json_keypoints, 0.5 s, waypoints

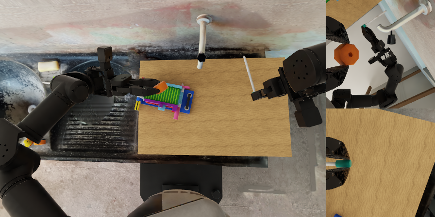R 412 -285 148, -5 12 -99, -28 95 13, 15. L 426 66 249, -14 -97 18, -54 23 81, 44. Camera 281 -5 890, 12 9 -99, 1 -100 -9
{"right": {"points": [418.2, -299.6, 266.9, 417.4, -301.8, 145.6, 407.5, -268.2, 150.2]}, "left": {"points": [442.8, 182.5, 227.3, 408.3, 73.2, 275.1, 442.8, 58.4, 223.4]}}

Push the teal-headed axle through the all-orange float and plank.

{"right": {"points": [343.5, -141.4, 269.8, 350.2, -113.8, 152.8, 340.4, -97.1, 157.9]}, "left": {"points": [442.7, 182.6, 227.2, 420.1, 68.2, 257.3, 430.9, 63.6, 241.1]}}
